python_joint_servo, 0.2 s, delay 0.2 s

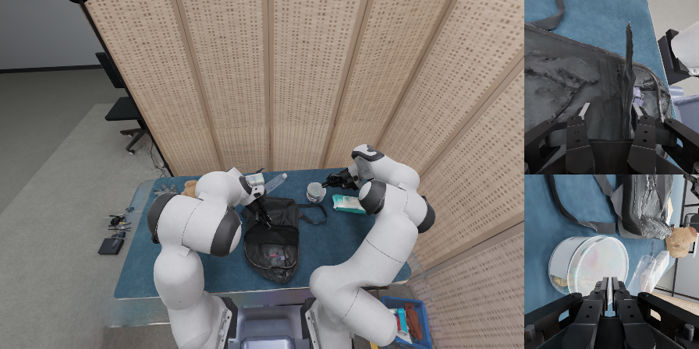R joints -38 48 19 -88 35 104 92, 622 -331 109, -4 81 -59, -3 59 81, 5. L joints -61 13 44 -136 -55 115 62, 373 -1 137, -38 -54 -75, -91 5 42, 44. Camera -114 -11 1091, 64 3 -77, 1 -100 -3
right.servo_j([-0.667, 0.830, 0.329, -1.533, 0.611, 1.809, 1.614])
right.gripper.move(0.005)
left.servo_j([-1.069, 0.230, 0.776, -2.375, -0.951, 2.004, 1.078])
left.gripper.move(0.044)

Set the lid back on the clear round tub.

right.servo_j([-0.638, 0.791, 0.323, -1.593, 0.596, 1.879, 1.618])
right.gripper.move(0.000)
